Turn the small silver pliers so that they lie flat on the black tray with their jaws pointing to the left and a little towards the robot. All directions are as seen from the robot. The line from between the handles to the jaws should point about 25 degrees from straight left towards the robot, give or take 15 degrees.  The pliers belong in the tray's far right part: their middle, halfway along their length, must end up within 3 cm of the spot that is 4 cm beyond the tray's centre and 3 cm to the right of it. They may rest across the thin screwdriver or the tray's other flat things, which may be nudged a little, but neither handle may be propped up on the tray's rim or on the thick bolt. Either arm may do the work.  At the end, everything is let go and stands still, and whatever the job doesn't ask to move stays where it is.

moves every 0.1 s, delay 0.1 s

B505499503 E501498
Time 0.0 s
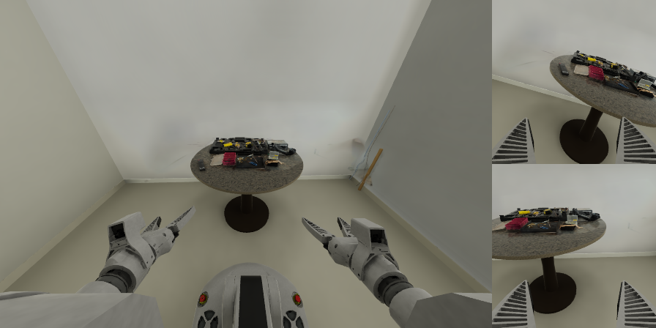C530 R567608335498539592600502501119e549563174 L437603337497536593596474513119e455564173 E500530

B510499510
B515499516
B519499518
B521498519
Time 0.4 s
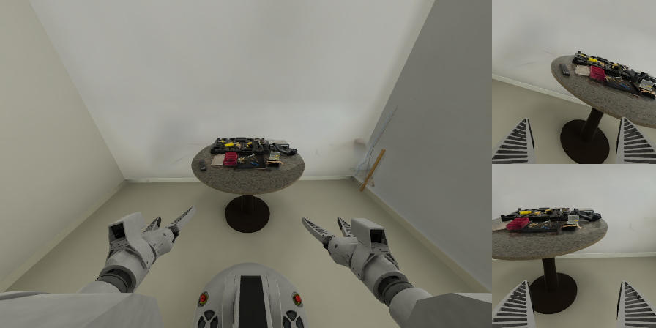C530 R567608335498539592600502501119e549563173 L437603337497536593596474513119e455564173 E500530

B521498520
B521498520
B521497520
B522497520
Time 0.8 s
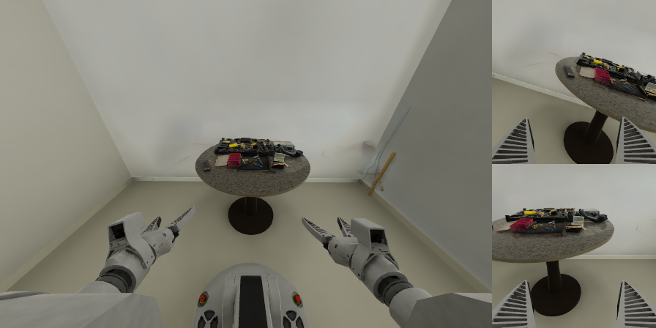C530 R567608335498539592600502501119e549563173 L437603337497536593596474513119e455564173 E500530

B522497519
B522497519
B522497519
B522497520
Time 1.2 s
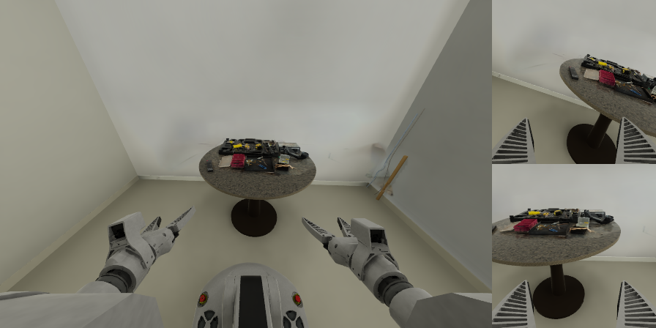C530 R567608335498539592600502501119e549563173 L437603337497536593596474513119e455564173 E500530

B521497520
B521497520
B521498520
B522498520
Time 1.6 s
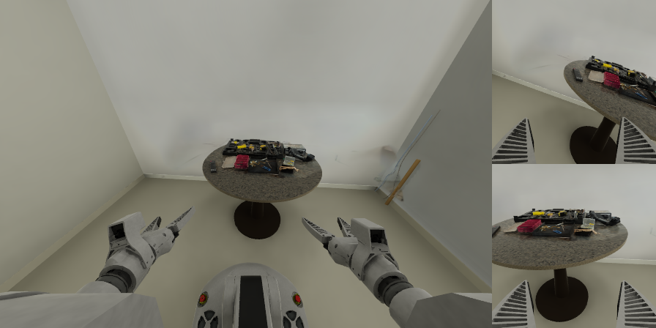C530 R567608335498539592600502501119e549563173 L437603337497536593596474513119e455564173 E500530

B522498520
B522498520
B522498520
B522499519
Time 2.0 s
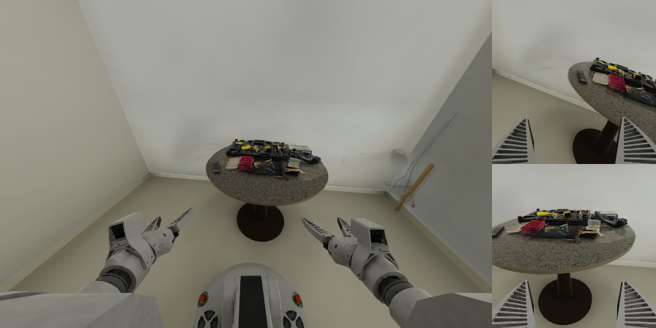C530 R567608335498539592600502501119e549563173 L437603337497536593596474513119e454564173 E500530

B522499519
B522500520
B522500520
B522500520
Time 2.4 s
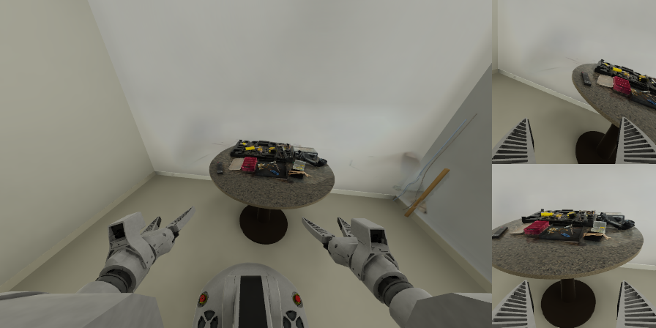C530 R567608335498539592600502501119e549563173 L437603337497536593596474513119e455564173 E500530

B522500520
B522499519
B522499519
B522499519
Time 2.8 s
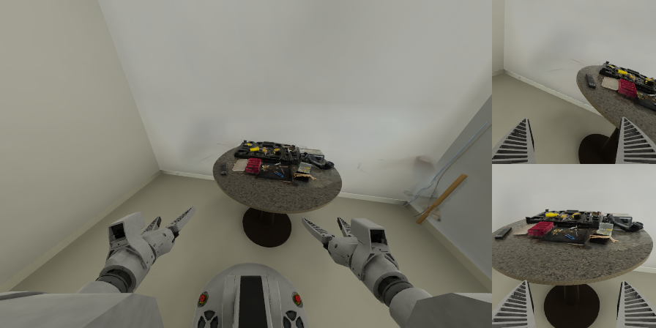C530 R567608335498539592600502501119e549563173 L437603337497536593596474513119e455564173 E500530

B522499520
B522500520
B522500520
B522500520
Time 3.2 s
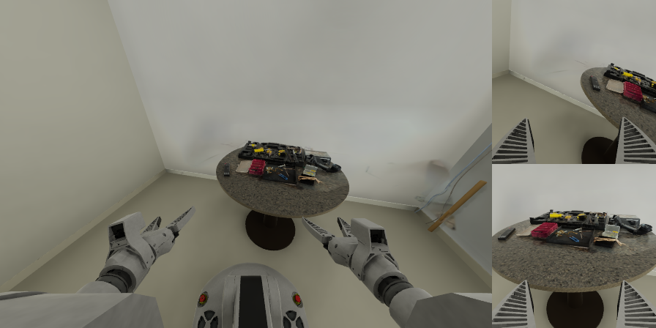C530 R567608335498539592600502501119e549563173 L437603337497536593596474513119e455564173 E500530

B522500520
B522499520
B522499520
B522499519
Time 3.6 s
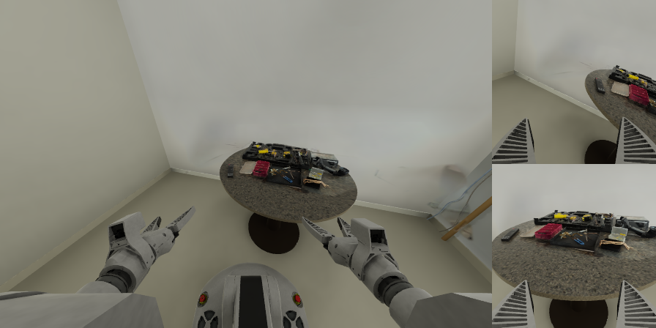C530 R567608335498539592600502501119e549563173 L437603337497536593596474513119e455564173 E500530

B522499519
B522500519
B522500520
B522500520
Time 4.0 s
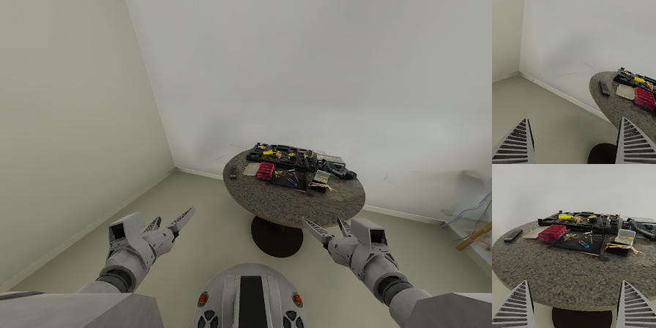C530 R567608335498539592600502501119e549563173 L437603337497536593596474513119e455564173 E500530

B522499520
B522499520
B522499520
B523499519
